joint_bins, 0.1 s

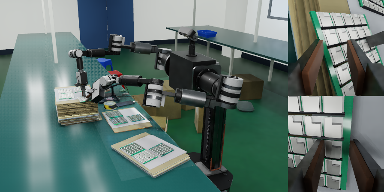R joints 8 82 -4 -27 108 93 14, 679 -289 180, -2 22 -98, 10 -97 -22, 23. L joints -10 112 23 -35 67 -30 127, 670 -195 185, 51 -61 -61, -24 -78 58, 23. Camera 938 1681 882, -32 -88 -34, -94 34 0

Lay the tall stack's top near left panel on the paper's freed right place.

128 128 128 128 128 128 128 77 128 128 128 129 128 127 129 78
